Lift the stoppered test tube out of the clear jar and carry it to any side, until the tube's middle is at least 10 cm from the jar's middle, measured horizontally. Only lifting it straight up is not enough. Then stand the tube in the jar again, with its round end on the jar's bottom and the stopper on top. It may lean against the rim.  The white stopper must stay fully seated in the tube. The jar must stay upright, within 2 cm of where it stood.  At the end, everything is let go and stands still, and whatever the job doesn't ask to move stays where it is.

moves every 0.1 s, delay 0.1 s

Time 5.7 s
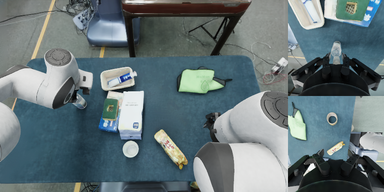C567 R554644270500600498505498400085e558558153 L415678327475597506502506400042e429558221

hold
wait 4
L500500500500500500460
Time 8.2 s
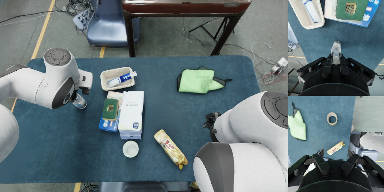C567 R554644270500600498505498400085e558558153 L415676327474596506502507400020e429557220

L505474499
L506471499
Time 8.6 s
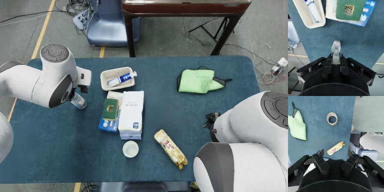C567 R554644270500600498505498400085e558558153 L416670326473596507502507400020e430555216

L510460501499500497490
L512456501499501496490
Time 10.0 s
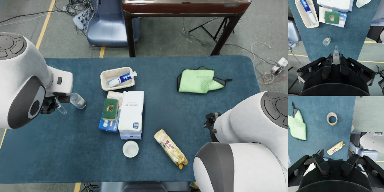C567 R554644270500600498505498400085e558558153 L417639300477597503504504400020e433549182

L506499483500502494490
L508500494500502494490
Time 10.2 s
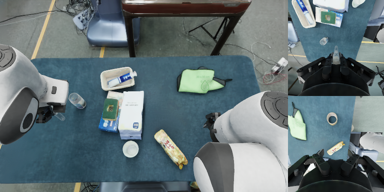C567 R554644270500600498505498400085e558558153 L416638294478597504504505400020e433550175

L508501500499502494490
L508502502499502494490
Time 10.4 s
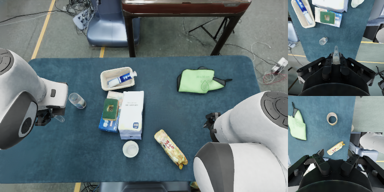C567 R554644270500600498505498400085e558558153 L416638293478597504504505400020e433550173

L507501502499502494490
L505501503500502496490
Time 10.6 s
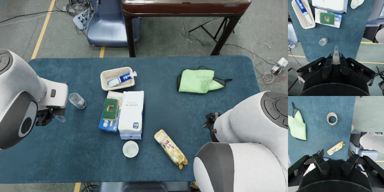C567 R554644270500600498505498400085e558558153 L417638293479598504504505400020e433550173

L502500503500501497490
L501499503
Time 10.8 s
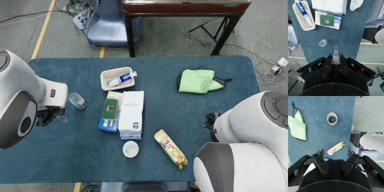C567 R554644270500600498505498400085e558558153 L418639293482598504503504400020e433550173

L500499503
L499499503
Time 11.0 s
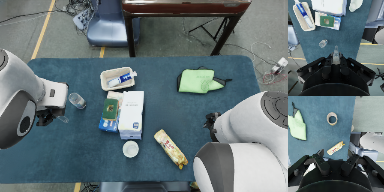C567 R554644270500600498505498400085e558558153 L418639293483598504502504400020e433550173

L499499503
L499499503
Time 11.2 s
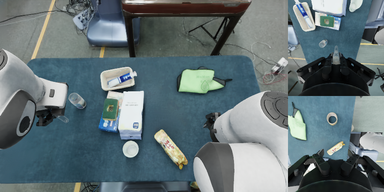C567 R554644270500600498505498400085e558558153 L418639293483599504502504400020e433550173

L499500503
L500500502
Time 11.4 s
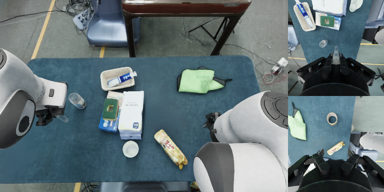C567 R554644270500600498505498400085e558558153 L418638293483599504502505400020e433550173

hold
hold
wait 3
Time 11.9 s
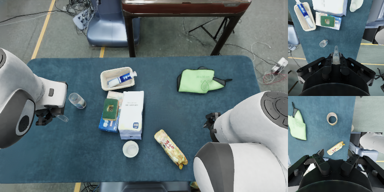C567 R554644270500600498505498400085e558558153 L418638294483599504502505400020e433550174

hold
hold
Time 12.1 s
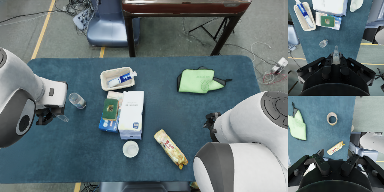C567 R554644270500600498505498400085e558558153 L418638294483599504502504400020e433550174

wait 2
L500500508
L500500517
L499501534
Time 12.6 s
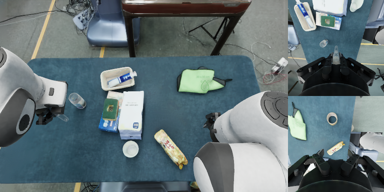C567 R554644270500600498505498400085e558558153 L418638295483599504502505400020e433550175

L498503548
L498504560
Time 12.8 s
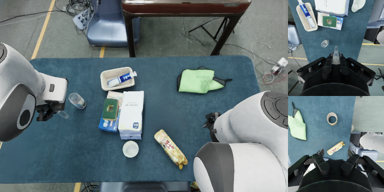C567 R554644270500600498505498400085e558558153 L418638298484599505502506400020e433550178

L497506567
L496510564
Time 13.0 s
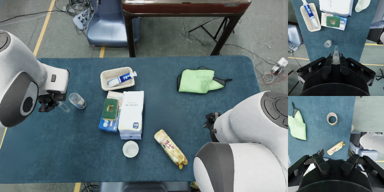C567 R554644270500600498505498400085e558558153 L418638306484599505502506400020e432549186

L496514559
L495516545
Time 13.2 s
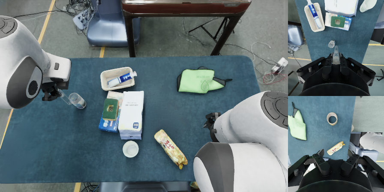C567 R554644270500600498505498400085e558558153 L418640316485599505502505400020e431550196

L495516533
L496509519
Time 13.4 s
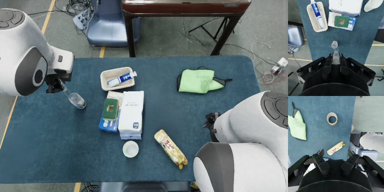C567 R554644270500600498505498400085e558558153 L417643323485599504502504400020e430551203

L497502509
L497496503
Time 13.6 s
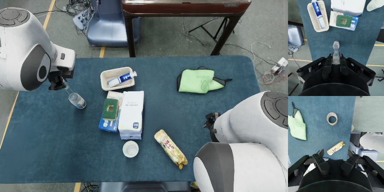C567 R554644270500600498505498400085e558558153 L417646326486599503502504400020e430552208

L497494500501500503490
L497494498501500503490
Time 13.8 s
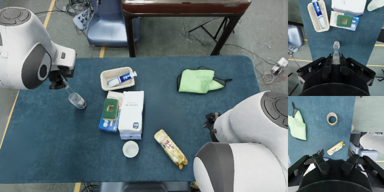C567 R554644270500600498505498400085e558558153 L417646327486599503502504400020e430553208

L497496497
L497498496
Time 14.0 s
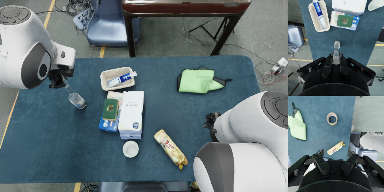C567 R554644270500600498505498400085e558558153 L417645327485599504502504400020e430553208

L498498496
L499499495
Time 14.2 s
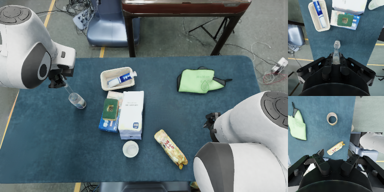C567 R554644270500600498505498400085e558558153 L416645327484599504501505400020e430553208

L500500495
L500501495
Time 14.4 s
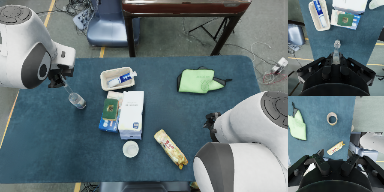C567 R554644270500600498505498400085e558558153 L416644327483598505502505400020e430553208

L500502496
L500502497
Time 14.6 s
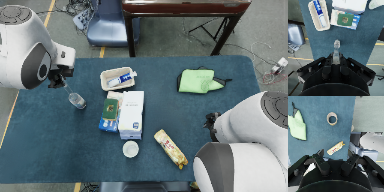C567 R554644270500600498505498400085e558558153 L416644327483598505502505400020e430552208

L500501498
hold
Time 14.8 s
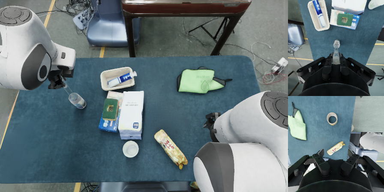C567 R554644270500600498505498400085e558558153 L416645326483598504502505400020e430552207

hold
hold
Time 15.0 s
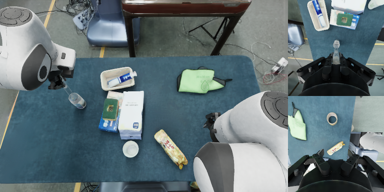C567 R554644270500600498505498400085e558558153 L416645326483598504502505400020e430552207

hold
L499508501
L498516502
L497526503
L496534505
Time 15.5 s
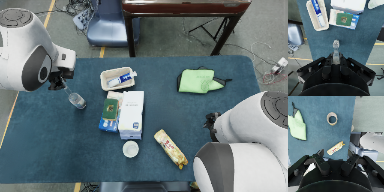C567 R554644270500600498505498400085e558558153 L416646325483598504502504400020e430552207

L496540507
L495543509
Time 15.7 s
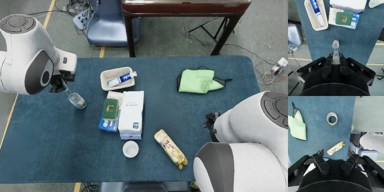C567 R554644270500600498505498400085e558558153 L416650325483598504502504400020e430553208

L495543510
L495542510
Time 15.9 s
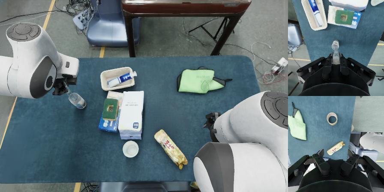C567 R554644270500600498505498400085e558558153 L415654324483598504502504400020e430553209

L495538510
L495534509
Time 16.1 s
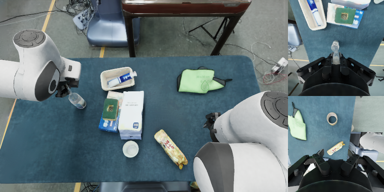C567 R554644270500600498505498400085e558558153 L415660325483598504502504400020e429554211

L495531509
L495529509
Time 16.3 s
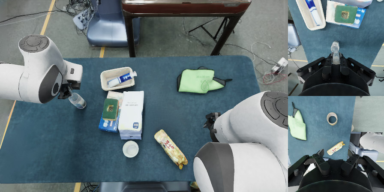C567 R554644270500600498505498400085e558558153 L414666325483599503502504400020e429555214

L495527509
L495526509
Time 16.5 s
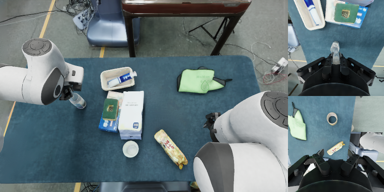C567 R554644270500600498505498400085e558558153 L414669325483599503502504400020e429555216

L495524509
L495522508
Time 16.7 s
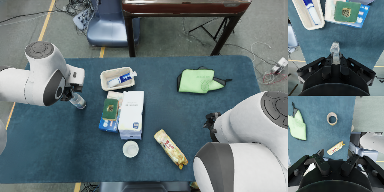C567 R554644270500600498505498400085e558558153 L414671325483599504502504400020e428556217

L495517508
L496512508
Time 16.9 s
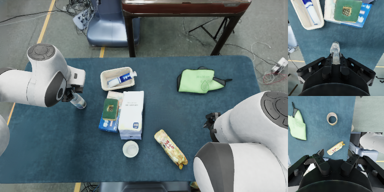C567 R554644270500600498505498400085e558558153 L414674325483599503502504400020e428556218

L496508508
L497506508
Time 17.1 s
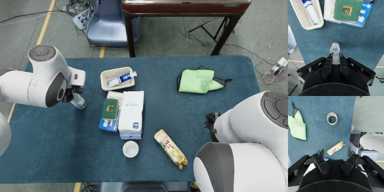C567 R554644270500600498505498400085e558558153 L414675325483599503502504400020e428557219

L497506508
L497506508
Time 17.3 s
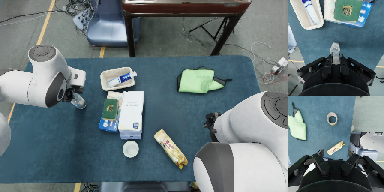C567 R554644270500600498505498400085e558558153 L414675325483599503502504400020e428557219

L497506507
L498505506
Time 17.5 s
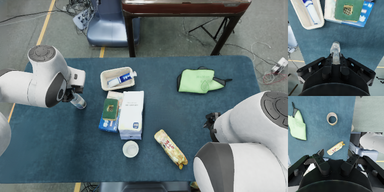C567 R554644270500600498505498400085e558558153 L413676326483599504502505400020e428557219

L499503505
L501500504
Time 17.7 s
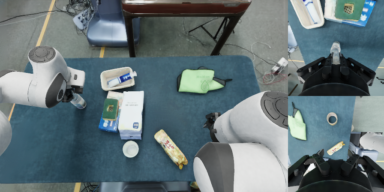C567 R554644270500600498505498400085e558558153 L412677326483599504502505400020e428557220

L502498504
L502498502
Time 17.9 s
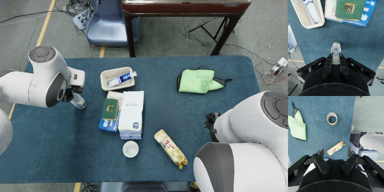C567 R554644270500600498505498400085e558558153 L412677327483598504502505400020e428558221

hold
hold
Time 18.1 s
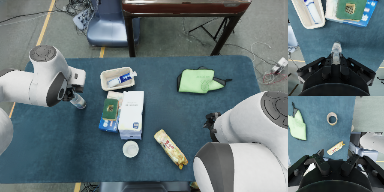C567 R554644270500600498505498400085e558558153 L413677327483598505502505400020e428558221

L499500498
L499500498
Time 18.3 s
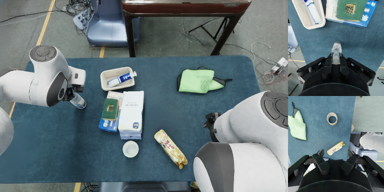C567 R554644270500600498505498400085e558558153 L413677328483598505502505400020e428558221

hold
hold
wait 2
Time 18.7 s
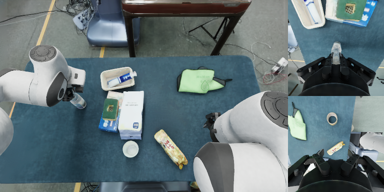C567 R554644270500600498505498400085e558558153 L413677327483598504502505400020e428558221

hold
hold
L500499500500500500536
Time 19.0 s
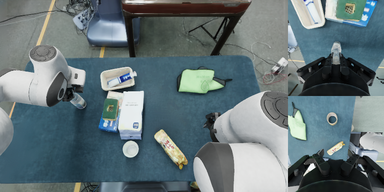C567 R554644270500600498505498400085e558558153 L413677327483598504502505400020e428558221

L500499500500500500536
L500499500500500500536
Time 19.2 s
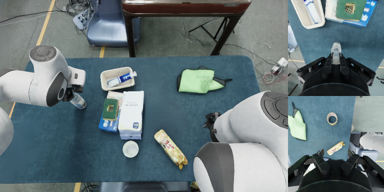C567 R554644270500600498505498400085e558558153 L413677327483598504502505400025e428558221

L500500500500500500526
L501500499500500500513
